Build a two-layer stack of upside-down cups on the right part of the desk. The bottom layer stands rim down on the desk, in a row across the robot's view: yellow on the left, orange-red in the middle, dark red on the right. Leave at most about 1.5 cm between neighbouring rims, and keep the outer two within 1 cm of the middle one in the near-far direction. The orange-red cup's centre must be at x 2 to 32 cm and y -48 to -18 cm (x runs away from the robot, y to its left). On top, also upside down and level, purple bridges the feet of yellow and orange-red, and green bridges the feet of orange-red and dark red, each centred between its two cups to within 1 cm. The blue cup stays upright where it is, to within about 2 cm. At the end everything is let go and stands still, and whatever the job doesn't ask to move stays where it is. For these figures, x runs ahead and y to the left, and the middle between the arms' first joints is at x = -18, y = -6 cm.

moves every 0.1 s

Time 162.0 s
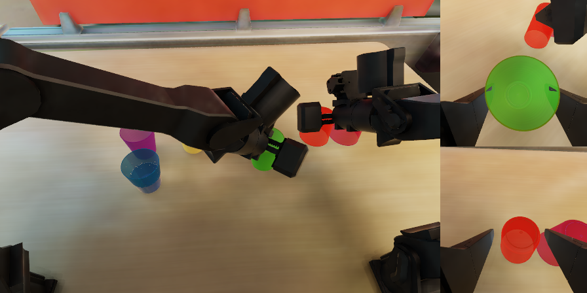C551 R562593357494566575600498510071 L523595334544575550582489444067

R492477494499501506500 L485478508492492485500
R486485493497502511500 L489486505491492485500
R483489493496503516500 L492489503491492484500
R482489493495503518500 L492488504491492484490
R483488494495504519500 L492488504492492485490
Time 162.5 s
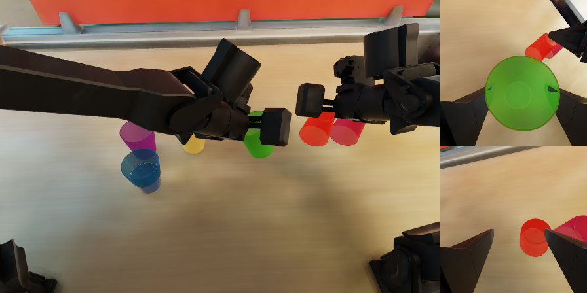C551 R555585354483567572598521504071 L518588337556569547583460460067

R483488494495504519500 L493488504492492485504
R482489493496503519500 L492489504491492484500
R482488493496503520500 L492488504491492484500
R482488493495504520500 L492489504492492484490
R483488493495504519500 L492488504492492484490
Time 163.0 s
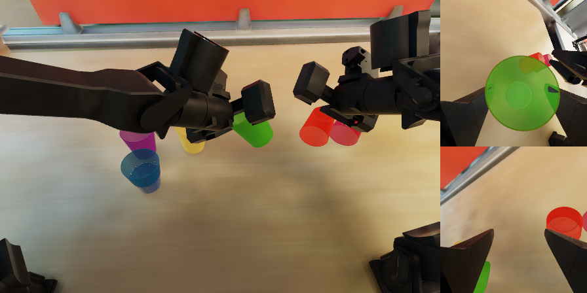C551 R547580351466564569585552494071 L515582339566559547573435479067

R483488493496503519500 L492488504491492485490
R482488493496503519500 L492487505491492484504
R482488493496503519500 L492488504492492484500
R482488493495503519500 L492488504492492484500
R484489493495503520500 L492489504491492485490
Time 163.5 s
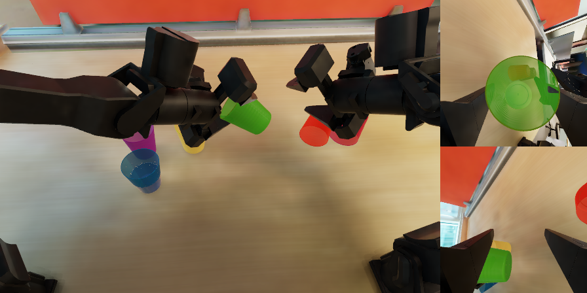C551 R538574349451555568563576485071 L511575341573547550554416500067

R485489493495503519500 L493489504491492485490
R487491494495504519500 L494491503492492484504
R489493495495504519500 L494493503492492484500
R488495495496503520500 L494496503491492484500
R487497494496503519500 L493498504491492485490
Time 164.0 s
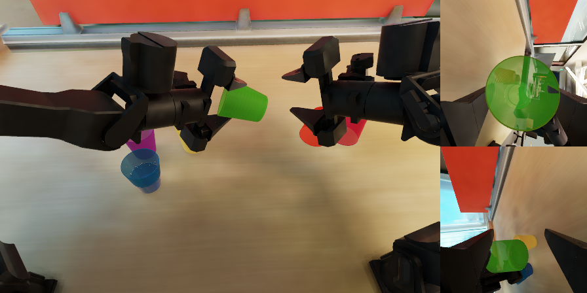C551 R532570346439541568534591475071 L508572343576534555528406519067

R491499495497502511500 L496500502495495491490
R492499496497502512500 L496499502495495490490
R490498495497503515500 L495499503494494488504
R492499496497502512500 L496500502495495491500
R492498496498501506500 L496500503497497496500
